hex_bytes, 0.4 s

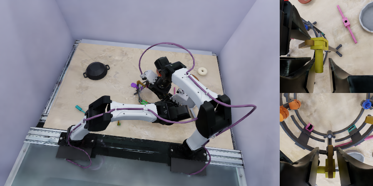R 136 734 383, -22 97 10, 48 2 87, 34. L 159 737 340, 22 52 82, 83 35 -44, 25. Camera 864, 2 88 47, 100 -2 0

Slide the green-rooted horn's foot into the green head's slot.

87080063B7D67FD8549B263D71169F7446EC671B8A
